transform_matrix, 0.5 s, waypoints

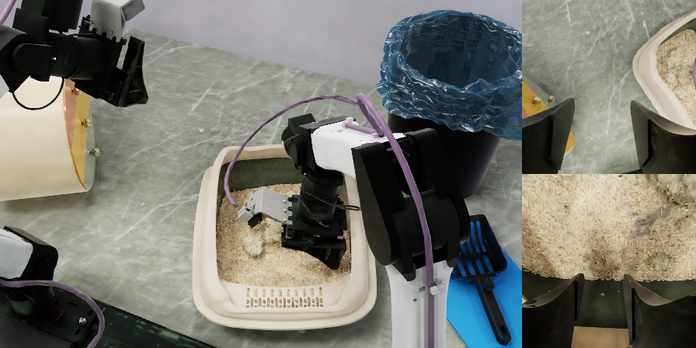R 261 -100 39, -7 6 -100, 93 35 -4, 45. L 274 248 275, 78 -21 -59, -25 -97 1, 60. Camera -368 -250 903, 63 27 -73, 38 -92 -2
right matrix: -0.348 0.935 -0.069 0.261 0.934 0.353 0.060 -0.100 0.081 -0.044 -0.996 0.039; gripper: 0.045
left matrix: 0.577 -0.252 0.777 0.274 -0.143 -0.968 -0.207 0.248 0.804 0.009 -0.595 0.275; gripper: 0.060

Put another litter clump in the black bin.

right matrix: -0.347 0.936 -0.051 0.266 0.934 0.350 0.076 -0.091 0.089 -0.021 -0.996 0.013
left matrix: 0.572 -0.255 0.780 0.275 -0.142 -0.967 -0.212 0.247 0.808 0.011 -0.589 0.274
